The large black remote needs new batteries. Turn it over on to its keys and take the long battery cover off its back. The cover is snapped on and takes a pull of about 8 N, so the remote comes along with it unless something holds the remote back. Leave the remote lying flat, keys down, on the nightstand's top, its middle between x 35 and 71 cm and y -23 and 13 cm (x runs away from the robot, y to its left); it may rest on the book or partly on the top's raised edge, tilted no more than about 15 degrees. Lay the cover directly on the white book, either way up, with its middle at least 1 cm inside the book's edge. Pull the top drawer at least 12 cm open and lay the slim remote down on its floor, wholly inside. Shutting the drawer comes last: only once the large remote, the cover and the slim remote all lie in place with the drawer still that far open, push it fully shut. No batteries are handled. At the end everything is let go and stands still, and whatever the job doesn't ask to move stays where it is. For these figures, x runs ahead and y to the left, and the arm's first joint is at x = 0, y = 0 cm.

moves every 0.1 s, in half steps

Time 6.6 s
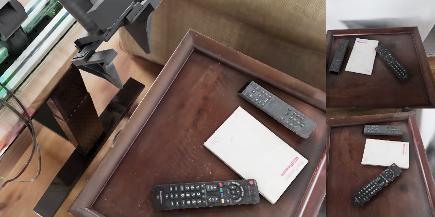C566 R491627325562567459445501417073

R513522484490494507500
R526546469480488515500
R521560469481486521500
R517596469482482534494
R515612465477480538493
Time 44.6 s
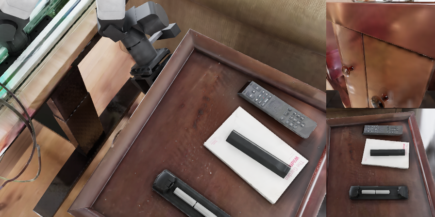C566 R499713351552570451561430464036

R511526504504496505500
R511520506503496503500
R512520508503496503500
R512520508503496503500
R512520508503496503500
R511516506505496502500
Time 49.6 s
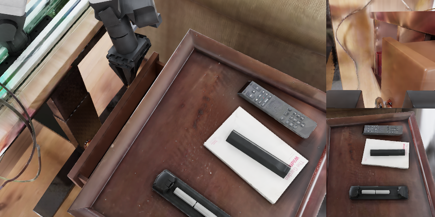C566 R480714363523595479582470452012

R467500519509500505500
R467500519509500505500
R473500514506500504500
R483500507
R493500503
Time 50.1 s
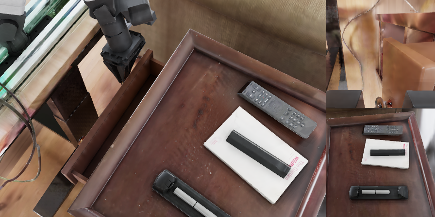C566 R476714366521596483583473452012

hold
hold
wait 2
R499498498500502500514
R499496498500502500512
R498466501498500501508
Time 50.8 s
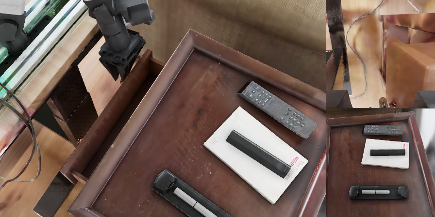C566 R474714367519597485583476450025

R501432497495500498500
R508414499495498493500
R522412495495500489500
R529422487491500489500
R541428484491498489500
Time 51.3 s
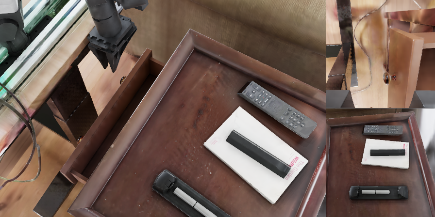C566 R469700367515598486584480449024

R578446473489498481494
R598462460487498475494
R605474446483498477489
R601482437479496481491
R579506442477496488492
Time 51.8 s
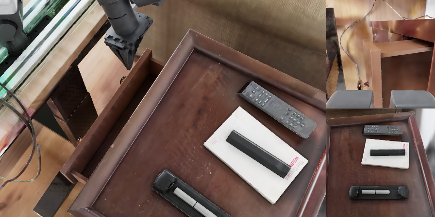C566 R483696365526596487580471448001

R558524449479496492500
R536538456479496496496
R524542459481498497500
R512546462480498500500
R501552462482500503500
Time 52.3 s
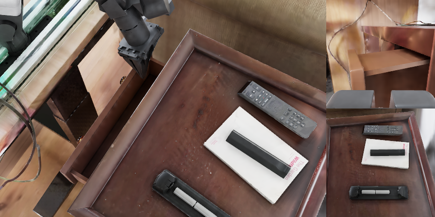C566 R490705364532594486580466450000

R484540468482500508504
R475522472482500508500
R463506485491500515500
R445504493498500525500
R436504504505500531500
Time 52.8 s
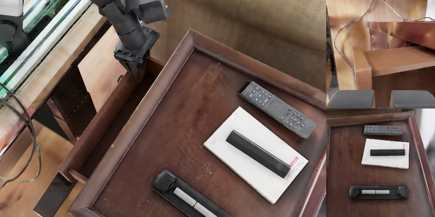C566 R486708364527595486582470451000

R442504508507500527500
R459504507507500521500
R472502501502500514500
R480502498500502511500
R483500496500502509500
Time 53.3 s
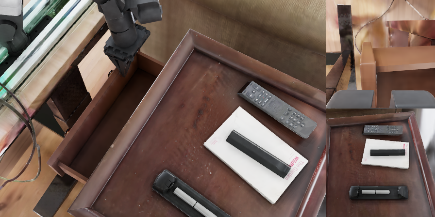C566 R477708367513599494585485449000

R481500497500500511500
R483500496500500511500
R485500496500500509500
R487498495498500510500
R491498493497500508500
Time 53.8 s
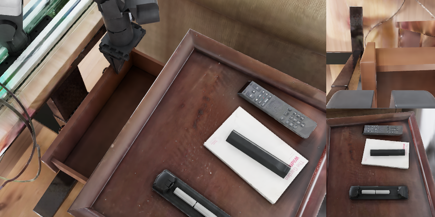C566 R473708370506600499586495449000

R496498491495500504500
R503498488494500501500
R506498484494498501500
R506498484494498501500
R507498486494498501500
R507498486493498499500
R507498486493498499500
R507498486493498499500
R506498489494498501500
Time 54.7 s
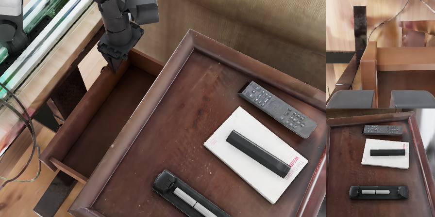C566 R472708370504600500586497449000

R507498491
R508500492
R508502494
R507502495
R507500497
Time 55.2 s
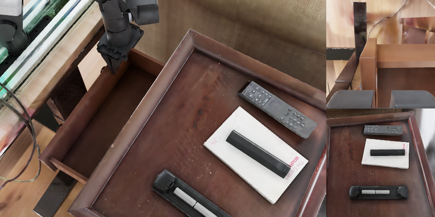C566 R471708369502600498586497450000

R506500499
R504500500
hold
hold
R516478491
R530456483
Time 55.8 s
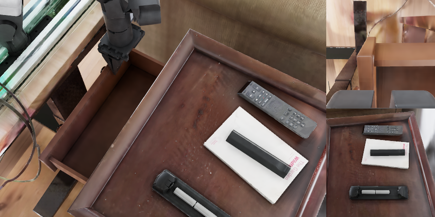C566 R472707368500600497586499449000

R541416480
R553382481502498488500
R567366484501502482514
R573366482503506481506
R578400479504520479505
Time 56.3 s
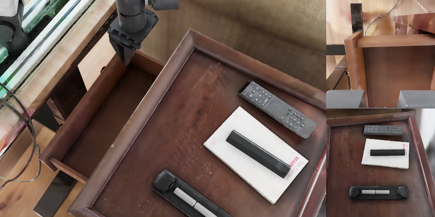C566 R481685363501600497584498446005

R583430479507532475500
R554462490505526482506
R543484494508532488505
R541500495511538491505
R557500491513548485509
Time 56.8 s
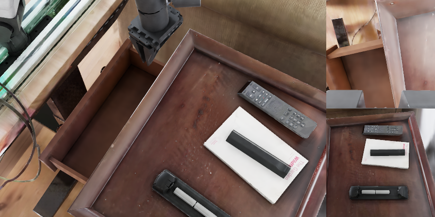C566 R494678358513599497572489431012

R568496490514552481505
R571496493514552481509
R568498497516552482506
R568500497516552482509
R567500495515552480506
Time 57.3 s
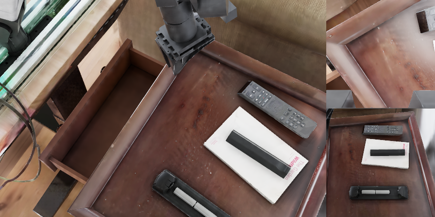C566 R509678354524597495545484412024

R570498496515552480509
R567498495515554480506
R570498491515554480509
R570498491515554480506
R570500489515554480509
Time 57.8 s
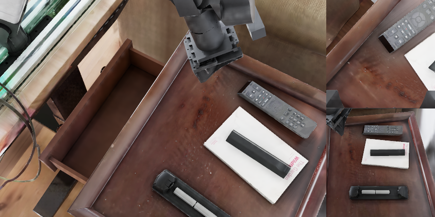C566 R524677351535593492515486402038

R569500488515554480505
R568498486514554481509
R570498485514556481506
R572498484512556482509
R571498482512556482505
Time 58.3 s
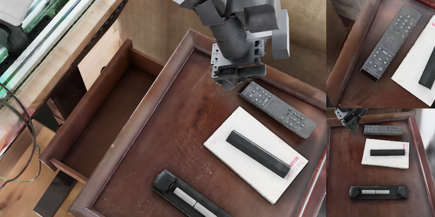C566 R537677348542589486485492401049

R570498481511556480509
R568500481513556479506
R564500481512554482509
R556500484511548484505
R545502487510542487500
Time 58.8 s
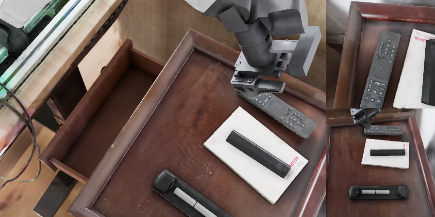C566 R551676343547585476456500410062

R527504493507530491500
R522504495508524492506
R522504495507522495506
R522504495506520493500
R520506496506520493500
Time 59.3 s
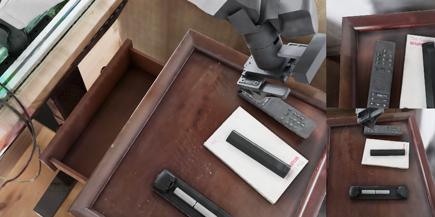C566 R557676342548583471443505418068

R518506497507518495500
R522504495506518493500
R520504496504518494500
R512506497505514496500
R506508499504510498500
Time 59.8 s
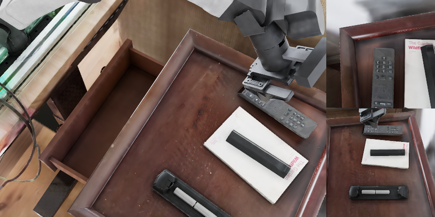C566 R560676341549581468437508423068

R503508501504506500500
R501508502503506501500
R501508502
R501508502
R502508504
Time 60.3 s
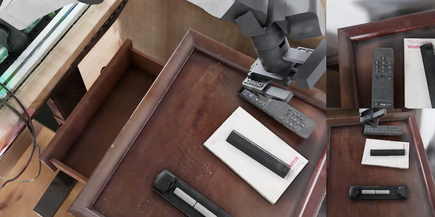C566 R561676340548582468435508425068

R502506504
R501502502
hold
hold
hold
R517512488
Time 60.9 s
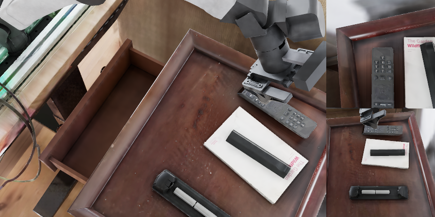C566 R561677340547582468434509425068

R533528475
R526528475
R517538475
R514536477
R517524484500498500500
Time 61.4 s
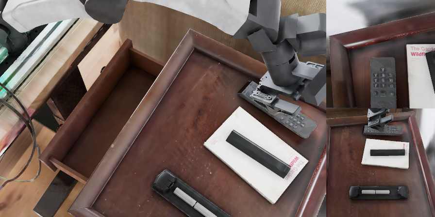C566 R566682336547582467433509427068

R507526491
R505526496
R503520497
R503520497
R503520497
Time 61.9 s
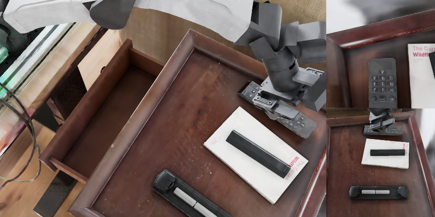C566 R568686335547582467432509427068

R499522498
R495530498
R491538500
R487546499502496506500
R483544501501496508500
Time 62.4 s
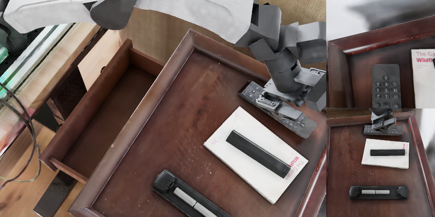C566 R570687335550580466433511427068

R479542502502496510500
R481534502502496510500
R481532502501496508500
R481532502501496508500
R481532502502496510500
R486520502503496507500
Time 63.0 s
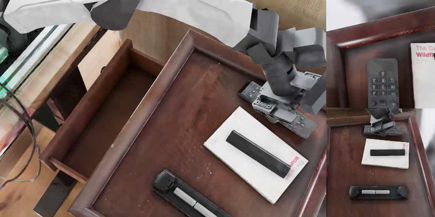C566 R568691335548581466433509426068

R494508501
R496506502
R497506503
R498504505
R500502504
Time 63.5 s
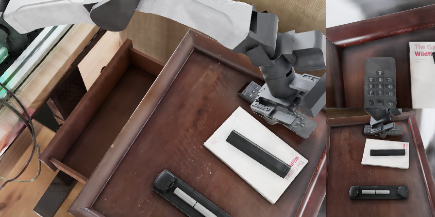C566 R567691335547582467433508426068

hold
hold
R498502501500500500492
R498502501500500500492
R500500500500500500483
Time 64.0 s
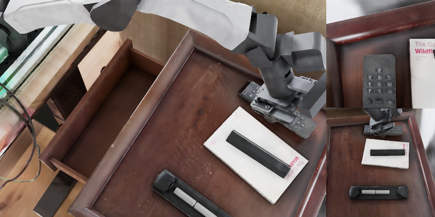C566 R567692335546583468433508426054

R504492500499500498483
R506492499498500496483
R506492499498502496483
R504492500499502498492
R504494498499500498483
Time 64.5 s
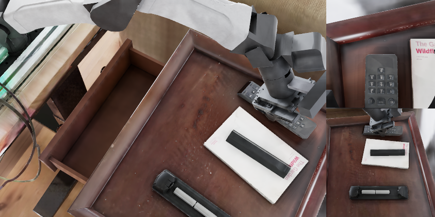C566 R567692335546583468434509426042

R504492500499500498492
R504492500499500498492
R504494498499500498492
R504494498
R503460501
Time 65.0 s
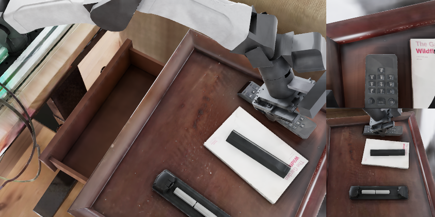C566 R566692335546583468434508426042

R502426499
R502392499498502496490
R515364495496504486490
R491378493497514484490
R462400493497526484490
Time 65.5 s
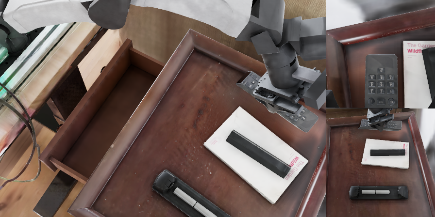C566 R564682336543585469433507426042

R445418493499530487490
R434430489498536490490
R426444486499540487490
R426452484497538488490
R422456481498540490490
